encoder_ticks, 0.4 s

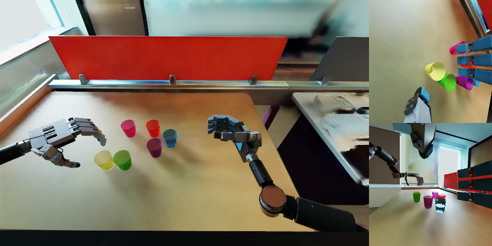R joints 124 -82 13 71 -65 -55 14, 557 -120 242, -6 100 0, -84 -6 55, 88, tips -101 -49 145, -130 -155 145, -102 -173 142, -74 -188 139. L joints -152 -26 16 94 127 -38 -10, 500 418 164, 5 -3 -100, 94 -33 6, 94, tips -103 49 144, -130 163 143, -100 177 142, -68 187 140. Torso joints 503. Base. Head 0 45. Camera 129 1 721, 71 0 -71, 0 -100 0
3457,1112,2200,2853,1313,1418,2207,88,-101,-49,145,-130,-155,145,-102,-173,142,-74,-188,139,324,1747,2228,3115,3492,1613,1929,94,-103,49,144,-130,163,143,-100,177,142,-68,187,140,503,0,0,2048,2048,2560

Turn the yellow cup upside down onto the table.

3457,1112,2200,2853,1312,1418,2207,89,-101,-49,145,-130,-155,145,-102,-172,142,-73,-187,139,323,1747,2227,3115,3492,1613,1929,96,-102,49,144,-129,163,143,-100,177,142,-68,187,140,503,16,-12,2048,2048,2559
